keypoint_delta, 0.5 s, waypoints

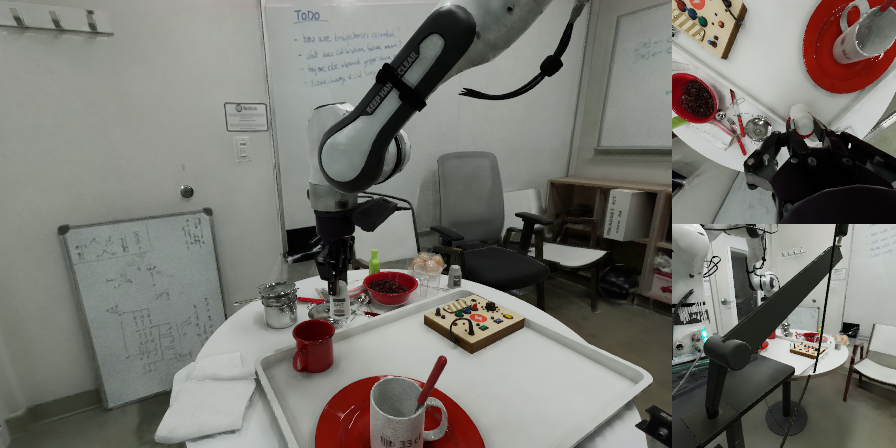R -8 289 600, 0 100 3, -43 3 -90, 34. Camera 480, -1 26 97, 100 4 0

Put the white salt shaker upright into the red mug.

R457515515483502462512498523
